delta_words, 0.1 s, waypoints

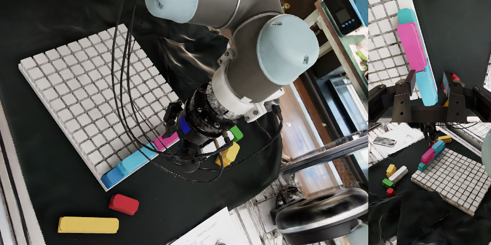R 241 602 241, 0 100 -1, 44 -1 -90, 46. Camera 768, 37 83 42, 91 -41 0

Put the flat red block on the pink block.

R left 35 down 17 near 87 cw 26
